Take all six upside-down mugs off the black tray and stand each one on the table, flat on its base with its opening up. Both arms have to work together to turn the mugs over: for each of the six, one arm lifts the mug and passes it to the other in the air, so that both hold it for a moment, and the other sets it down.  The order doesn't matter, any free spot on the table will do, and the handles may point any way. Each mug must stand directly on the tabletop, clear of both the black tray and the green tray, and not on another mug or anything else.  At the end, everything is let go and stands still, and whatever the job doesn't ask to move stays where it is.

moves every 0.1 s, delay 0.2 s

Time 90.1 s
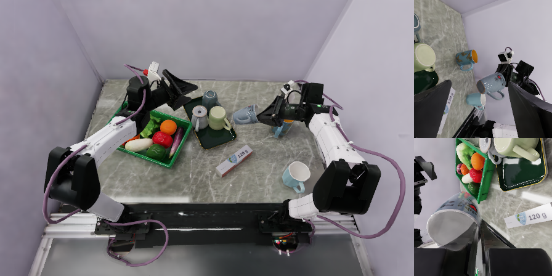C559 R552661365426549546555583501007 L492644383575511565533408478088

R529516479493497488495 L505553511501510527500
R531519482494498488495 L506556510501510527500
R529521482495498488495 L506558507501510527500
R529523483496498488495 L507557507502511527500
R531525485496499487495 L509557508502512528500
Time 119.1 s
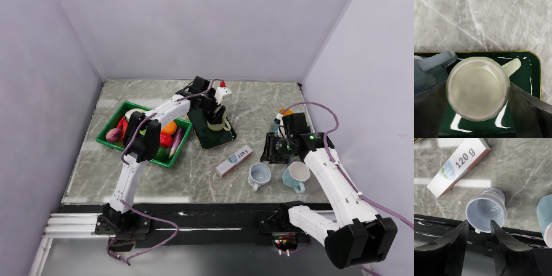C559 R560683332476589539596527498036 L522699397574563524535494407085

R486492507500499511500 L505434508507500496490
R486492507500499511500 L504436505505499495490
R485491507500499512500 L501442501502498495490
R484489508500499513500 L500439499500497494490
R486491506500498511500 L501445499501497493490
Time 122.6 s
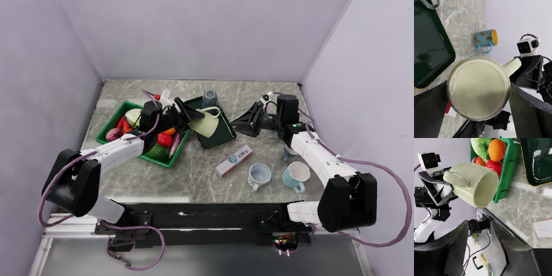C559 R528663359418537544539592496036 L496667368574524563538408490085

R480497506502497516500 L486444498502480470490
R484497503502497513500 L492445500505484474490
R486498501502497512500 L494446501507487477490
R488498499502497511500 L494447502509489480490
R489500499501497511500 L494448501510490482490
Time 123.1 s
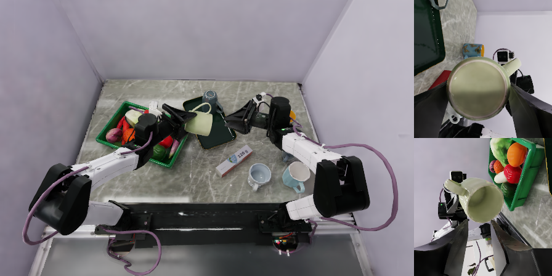C559 R522662364413521544522597496036 L491666365563520575519402510085

R491502496501497508500 L495448501512493484490
R492503496501498509500 L497448501513495486490
R491502495501498511500 L498448501514496487490
R492503495501498511500 L498449501515497488490
R493504495500498510500 L499449500515497489490
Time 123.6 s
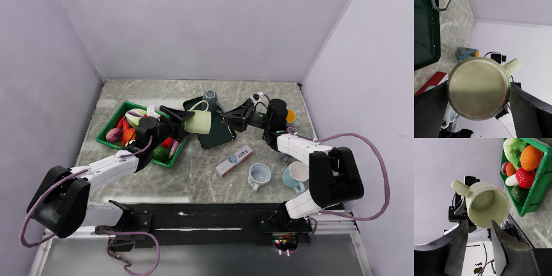C559 R519661366411509545509600498036 L490665365558519579511402516085

R496501494501498506500 L499451500515498490490
R497500493502498504500 L500459500513498492490
R497502492 L500471501510499494490
R497505492 L500483503506499496490
R497508492 L501490503504500498490
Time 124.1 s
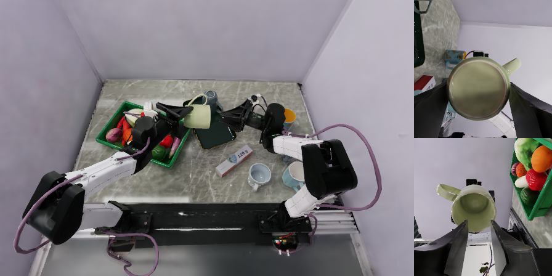C559 R518660367410502544501600498036 L490656365557508582504400507085

R498509493 L501494502
R499507496 L501498502
R500503498 L501500502
L501501502
L501501502
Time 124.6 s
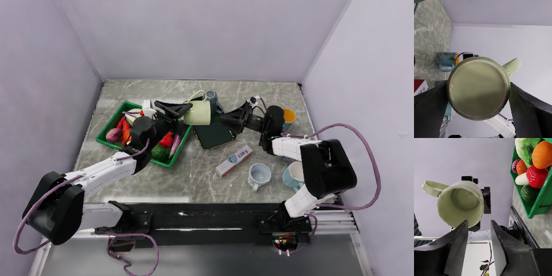C559 R517662365410501543500600498036 L490652365557502582501400502085

L501501502
L501501502
L501501502
hold
hold
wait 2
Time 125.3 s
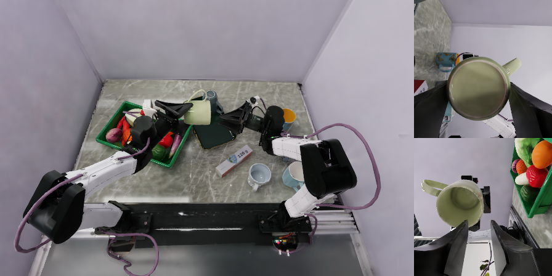C559 R517662365410501543500600498036 L490652366557502582501400502085

L499502500
L499502500
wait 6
R495500500
R491500500
R479500499
R470500501
R463500505
R461499509500504500500
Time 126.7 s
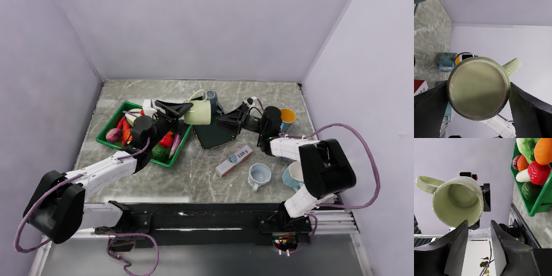C559 R512662362408501539500600498036 L490652366557503582501400503085

R470499515500506500500
R478497517501506500500
R489498516501505500500
R494498514501504500500
R497498513501504500464
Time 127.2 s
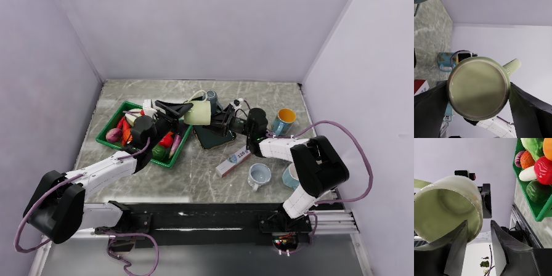C559 R501663361408502539501600497036 L490653366557503582502400503085

R498497512501503500464
R498497511501503500475
R498497510504502499486 L500496500
R498497509504502500487 L500497500
R499497508504502500487 L500497500
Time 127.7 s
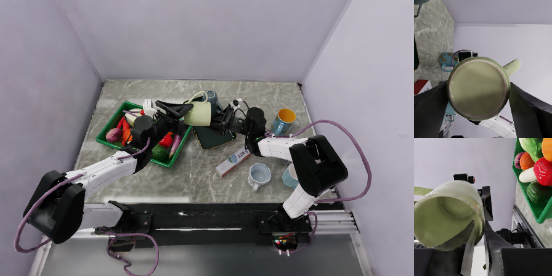C559 R501663362409503540501600494015 L490653366557504582504400502085

R500498507504503500490 L501498499
R501498505504503500490 L502498498
R501498505504503500490 L502498498
R501498505504503500490 L502498498
R503498505504503500490 L502498498
R504498505504503500490 L502498498
R506498504503503499490 L502498498499501498514
R507498504503503499490 L502499498
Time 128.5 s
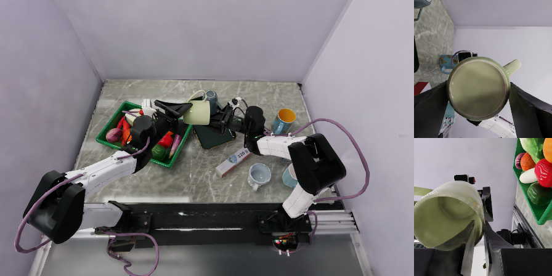C559 R500663363408503540500600494015 L489653366556504583504400502085

R509499504503502499490 L499499498
R510498499501500500491 L496501499
R518498498499499501492 L487502500
R526499500499499501492 L479502500
R535499502 L477502502
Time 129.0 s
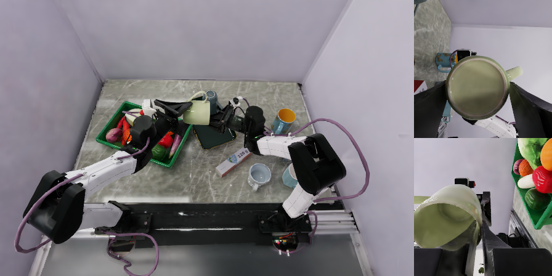C559 R500663365410502543502600498009 L490652366557503582500400503089

R539500501496497501495 L473504508502497504500
R539503500493495499494 L482509514503497508500
R534500497492492499494 L493520520501498512500
R532495497493490493494 L504531529502501520500
R532490500493489487494 L510535538505503525500
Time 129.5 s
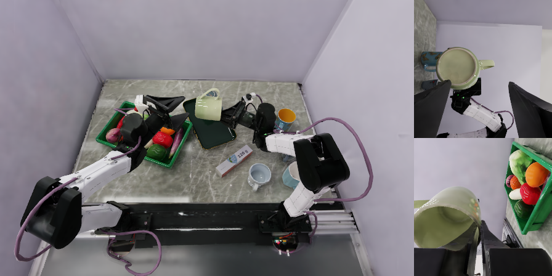C559 R513665373414504551506600502007 L485644366559493580491400498089

R535485505494489482495 L512537544510505531500
R537481504494490479495 L514537546513506534500
R538483498493489478495 L515537546515507536500
R537487493490489478495 L515538546516507536500
R537494492488490478495 L514543546515507537500
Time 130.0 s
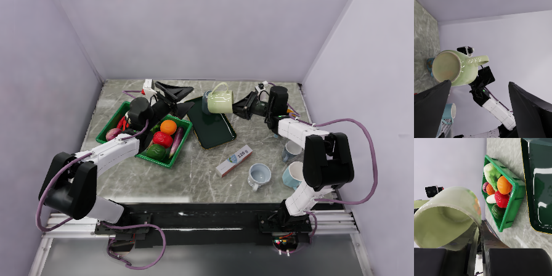C559 R528666384418526552531595502007 L492642378567492574503401486089

R537504494485492478495 L513550547513506538500
R524510486483494487495 L506553535507503532500
R523515484483495489495 L504560534505503532500
R522514485484496490495 L504565535505503532500
R517503489488496494495 L503562535504502529500
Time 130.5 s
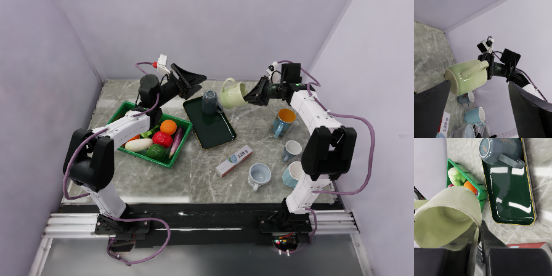C559 R543667392431554549564577504007 L501640392576490564522411460089

R519503496491498494495 L502568536504502529500
R519508495491499494495 L502573534504502530500
R517509495491500494495 L502571534505503529500
R517513499492501493495 L503574537506503530500
R509505494492501499495 L498569526503502526500
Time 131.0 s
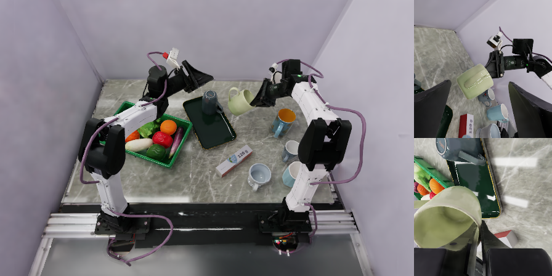C559 R555678396448573543582557503007 L507646403582496557535424445089

R511506496493502497495 L500570528504503527500
R507501496494502499495 L498567524503502525500
R510506499494503494495 L502568531506504528500
R511513500495503491495 L503575534508505531500
R505507497494504495495 L499572527504504528500
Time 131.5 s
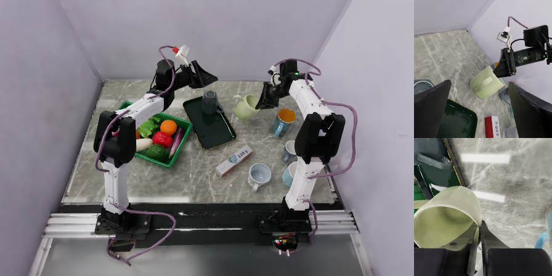C559 R563687399463583541592539504007 L511653412585502553542437434089

R498500493495504501495 L495568515500502524500
R494500493496504499495 L495570511500504526500
R493503495497503494495 L498568516505506529500
R491509495497503488495 L500570519510508532500
R488506494497503493495 L497572510504506529500
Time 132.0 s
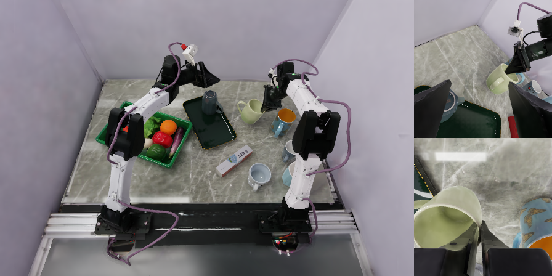C559 R570694401479589539598522502007 L513658419586508550547451427089

R488508494497504492495 L496577504503507530500
R490502494498505497495 L495569499500506526500
R492504494499506497495 L494564500504508527500
R491507493499506499495 L492564497504508528500
R490507492498506501495 L491563496504508527500
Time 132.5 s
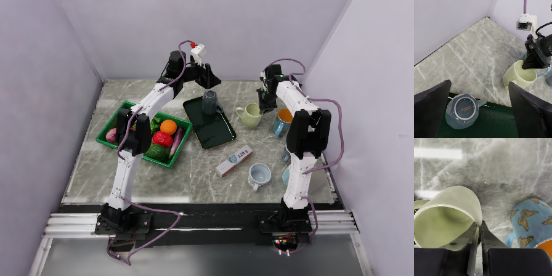C559 R570699401499592538600499505007 L516665425587517546549473417089

R488510490497506504495 L491565495503508527500
R488511489496506507495 L490565494502507526500
R488510488497506508495 L490563494502507526500
R488510488497506509495 L489563493500506523500
R487509488497505509495 L489560494498505521500
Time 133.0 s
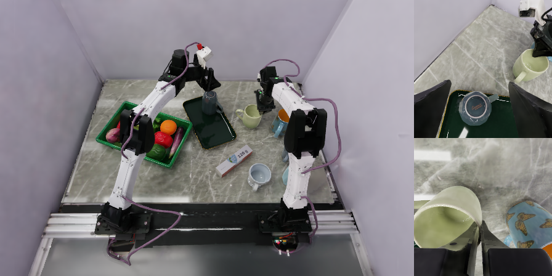C559 R571702402505592540600492505007 L516668425587524543547490412089

R487508488497505510495 L488559495496503518500
R487508486496505510495 L488557496495502516500
R487507485495505510495 L488555495494501515500
R487507483495505510495 L488553495494501515500
R487507483494505510495 L488553495494501514500
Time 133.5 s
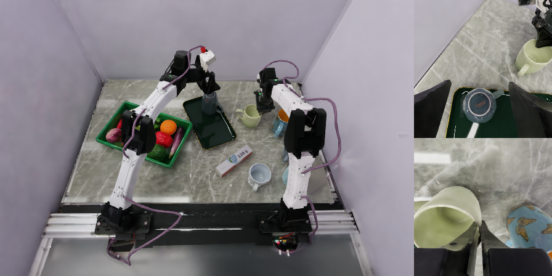C559 R571703404506591542600491505007 L517670425587528542544497410089

R487507483494505510495 L488553495493501514500
R487507482494505510495 L488553495493501514500
R488507482494505509495 L489552494493501514500
R488506483494505509495 L490545494493501512500
R488507483493505509495 L491532493495501509500
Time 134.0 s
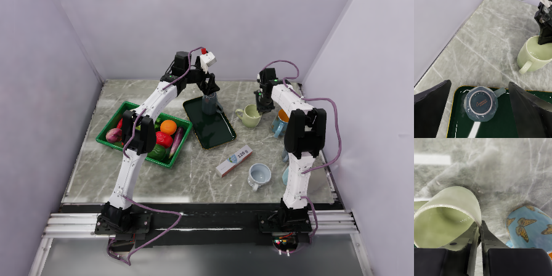C559 R571703404506590543600492505007 L516674425586531541544498410089

R488507483493505509495 L493519493497501506500
R489507484493504508495 L495509494498501504500
R489507484493504508495 L497499497
R490506485494503507495 L499490499
R491506487494502506495 L500487501
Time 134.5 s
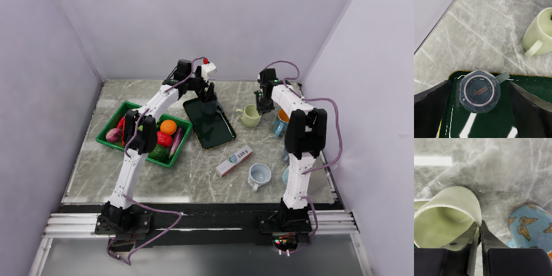C559 R570703403505590543600494502007 L514687423582542538543497410089

R494505489495501504495 L500486502
R496505491495500503495 L500486502502500498500
R496505491495500502495 L501486502502500498500
R497505492496499502495 L501486502502500498500
R498505493496499501495 L501488502
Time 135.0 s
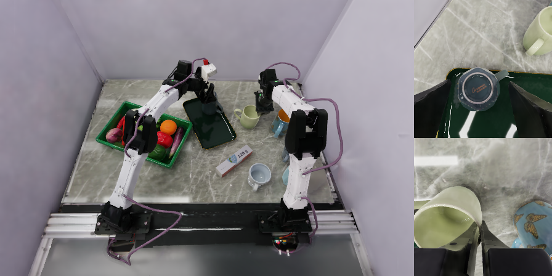C559 R568703402502591541600498499007 L514687423582543538543497410089

R499505494497499500495 L500493500
R500505495497499500495 L500496500
R500505496 L500498499
R501505496 L500498499
R501505496 L500498499
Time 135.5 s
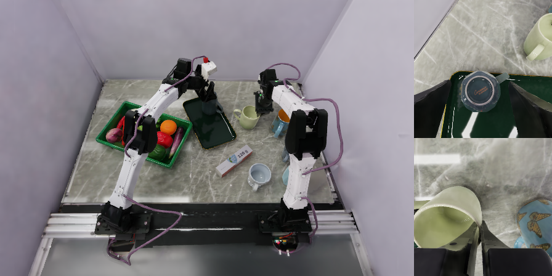C559 R568703401500592540600500499007 L514685423582541539543498410089

R500505496 L500498499
R500505496 L500498499
R501503497497499499525 L500500498
R500502499497499499525 L500502498
R501502500498499498522 L499509498500502500500
R506499510503500496500 L498515498
R508491517507501495506 L498523498
R509486518507501494506 L499530498
R509477518507501494505 L498527500
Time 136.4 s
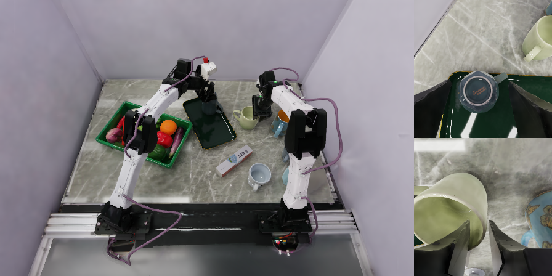C559 R565706396495595531600505501031 L514686423583541537542497409089

R509469520508501494500 L499521502503501499500
R509467522509500494500 L499513503504501499500
R509468522510500494500 L499510503504501499500
R509471521509500494500 L498510503503500500500
R509471521510500494500 L498511502
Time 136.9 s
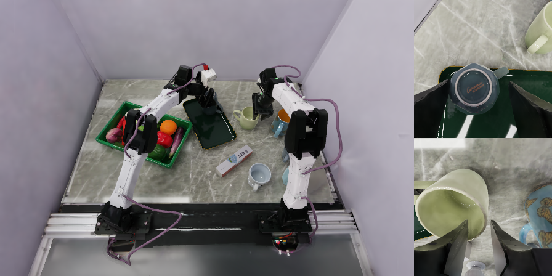C559 R565701395495595529600505500036 L514694422583542536542495409089

R509471523511500494500 L497512501
R509473523511500494500 L497513501
R509475523510500494500 L497513501
R509474524511500494500 L497512501
R509474525511500494500 L497512501
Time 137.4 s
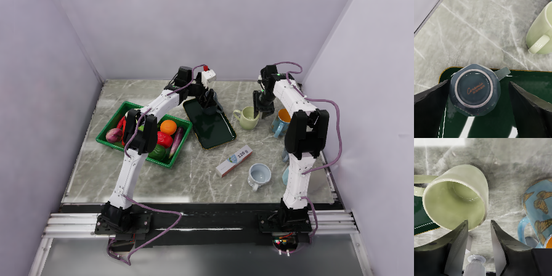C559 R565697394495596528600505500036 L514694422584541536541496409089

R509479523511500494500 L497513501
R509482523510500494500 L497512501
R509485523510500494500 L497511501
R509485523511500494500 L497511501
R509486524511500494500 L497511501
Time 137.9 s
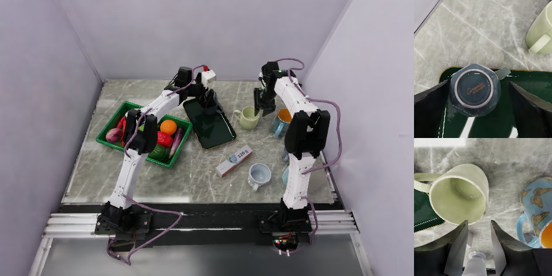C559 R565694394495596528600505500036 L514695422584541536541496409089

R509487525511500494500 L497510501
R509487524511500494500 L497507501
R508490520509500494500 L497504502
R507496512506500495500 L498503501
R505499506502500497500
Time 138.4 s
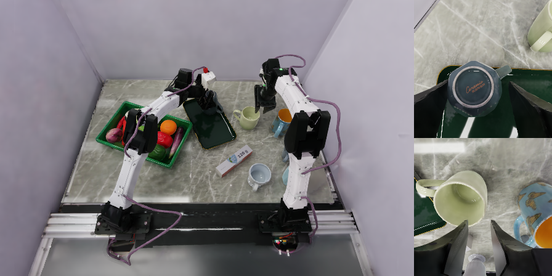C559 R566691398497594534600503500036 L514697422584541536541497409089

R502501502
hold
R499501498
R499500498
R499500498
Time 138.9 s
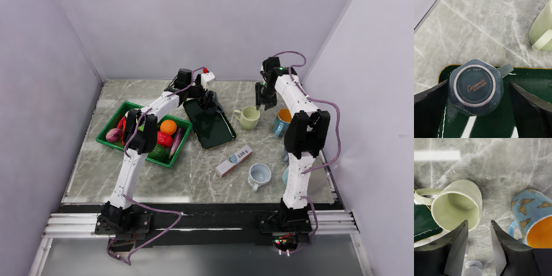C559 R568690401501593538600499500036 L514697422584541537541498409089

R499500498
R499500498
R499500498
R499500498
R499501498
R499501498
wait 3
R498500499500500502500 L500500500500500500460
R498499498500500504500 L500500500500500500460
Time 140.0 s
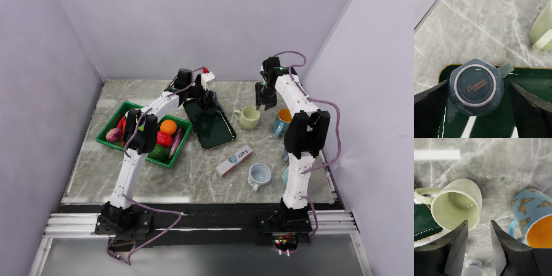C559 R568690401501593537600499500036 L514697422583541537541498409089

R496497497500500508500 L500501499500501500460
R495494495500500511500 L501500499500501500460
R493490493501501513500 L501500499500501500460
R492487490501502515500 L501500499500501500460
R491483487501503516500 L501497499
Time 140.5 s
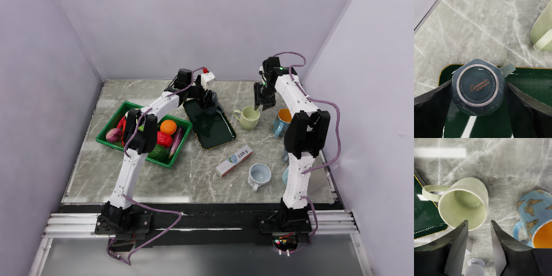C559 R564690400492593536600507503036 L513697422583541537542498409078

R489474488504503517500 L501494499
R486468489506503518500 L501486499
R485467489506503518500 L501478499
R484469489506503518500 L501465499
R484472489505504518500 L501454500
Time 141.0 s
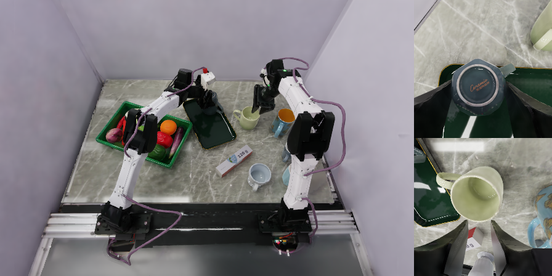C559 R561689395479592533598522501036 L513697422583541537542498409078

R485474488504504518500 L502442503502500498490
R485472489504504518500 L503435505504500497490
R485471490505503518500 L503436503503499495490
R484471489505503519500 L502443499500497493490
R484471488505503519500 L500455493493493488490
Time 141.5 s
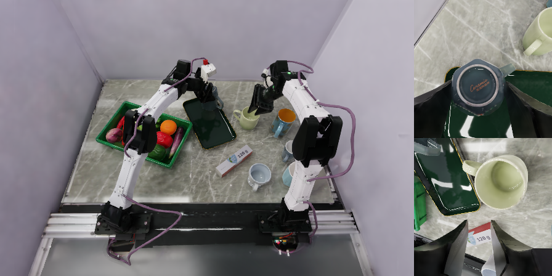C559 R554683390462586534591541499036 L513681422583542537542498409078

R484472488504503519500 L498456488488490483490
R484471489505503519500 L495442482488487478490
R484472490505503519500 L494419483493485474490
R489476493504502514500 L496414493502487477490
R494479497505502510500 L499419503509491481490
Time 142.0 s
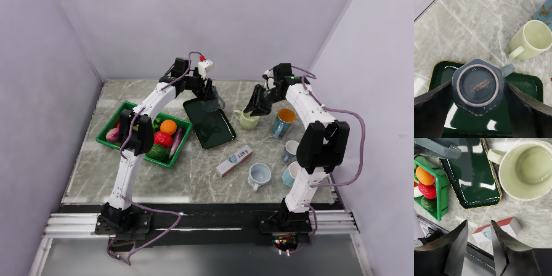C559 R548678385449578535583556497036 L512681416582544536549477416078

R498483501505502507500 L502436509511494486490
R495482496504502509500 L497450498504492484490
R491478491504502513500 L492456485497489481490
R488474487504502516500 L488453473494485477490
R485471486505502518500 L487438472497483473490
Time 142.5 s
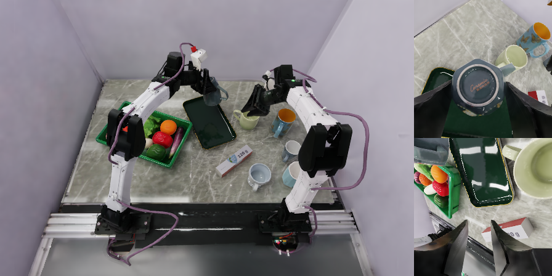C559 R545676384442573536577563496036 L511668413584533544554467422078

R484469488505502518500 L488431475501482470490
R483470488505501519500 L489433477502481468490
R483471489505501519500 L490442477500481468490
R482472487505501519500 L490451476498481469490
R482473487505501519500 L489454476497481469490
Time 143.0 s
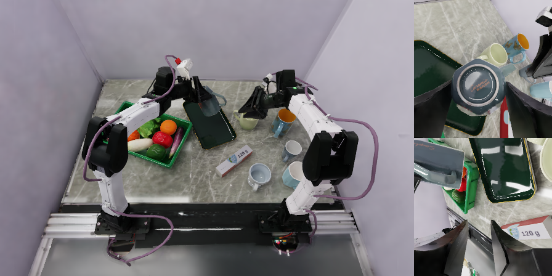C559 R540671379430561538564576495036 L503665397579524557558441444078

R481472487505501519500 L491453475498482469490
R480474487505500520500 L493451472498482468490
R479477486505499520500 L493450471499482468490
R480480486505499520500 L491451471498482467490
R480480486506499519500 L490453472498481467490
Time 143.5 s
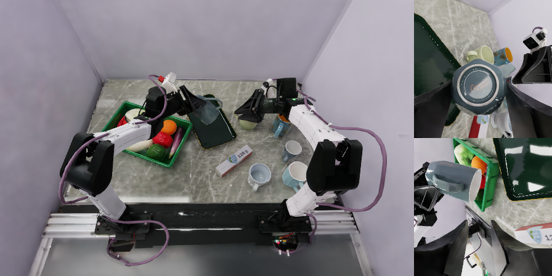C559 R534667374421547540548587492036 L497664384569518571552421469078

R481479486507500519500 L489455474497481467490
R482478487507500518500 L489457477498482469490
R486477490508500515500 L492459485500485473490
R488477491508500514500 L492460489500485474490
R489479491507500513500 L493462492500486475490
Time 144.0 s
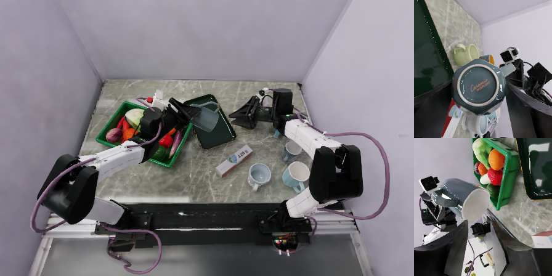C559 R528667369415533541532594491036 L493662371557512581537408488078

R490481489507499513500 L493465491500487476490
R492482490506499510500 L495466495502490479490
R493482491507499510500 L495467497502490479490
R493483491506499511500 L496469498501489479490
R493486489506499512500 L496471495500488478490
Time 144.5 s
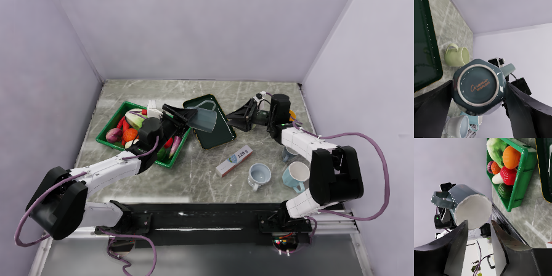C559 R525666368412523542522597492036 L491660367549511587524403498078

R495487490505499509500 L498469496502491481490
R495488491505500511500 L497470498502492482490
R495489492505500513500 L496472501502492484490
R495492492504500513500 L497476501502494486490
R496494494503500511500 L500478500503496488490
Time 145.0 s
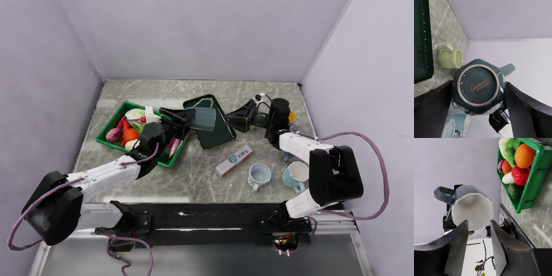C559 R523663366411513543512599495036 L490658365542510590513401505078

R498491495504500508500 L500479500504497490490
R500490496505500505500 L501479501504498491490
R500492496504500504500 L502478500505498491490
R500496496502500502500 L502478501505499492490
R500498496 L501478501506499493490
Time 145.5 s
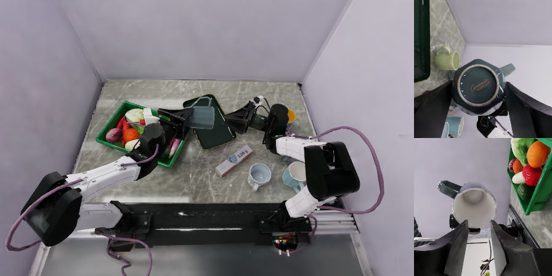C559 R521662365410504543502600496036 L489658365538510592508401507078

R500500496 L500480501505499494490
R500500497 L500484501505499496490
R500499498 L501489501503500498490
R500498499 L501493501
L501497501
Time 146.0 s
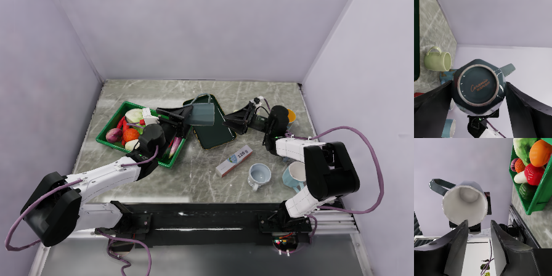C559 R521662364410502543501600497036 L489654365537504593502400504078

L501498501
L501498501
L501498501
L501498501
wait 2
L500504500
